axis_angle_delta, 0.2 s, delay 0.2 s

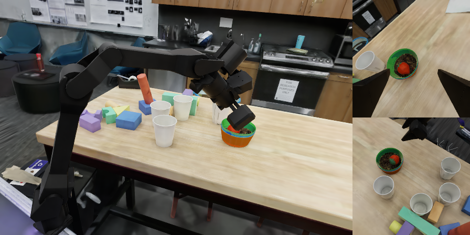R 432 -304 154, 66 -34 -67, -63 -74 -24, 86. Camera -192 -419 443, 79 40 -47, 48 -87 6

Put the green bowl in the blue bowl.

position: -0.9 0.8 0.9; rotation: 0.95 0.29 -0.14 0.4
